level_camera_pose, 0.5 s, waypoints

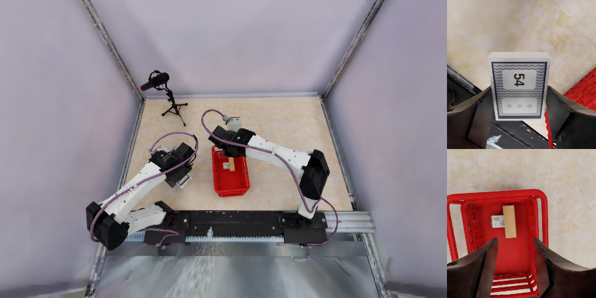R 22 792 435, 3 78 62, 100 -5 1, 45. L -222 831 330, -28 89 36, 69 -7 72, 63. Camera 973, -3 87 49, 100 3 0
R506698359503578562600495501045 L445708333472589536569493572063

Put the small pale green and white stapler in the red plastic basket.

R527697355526576560594494467055 L455695333474586543586500551022
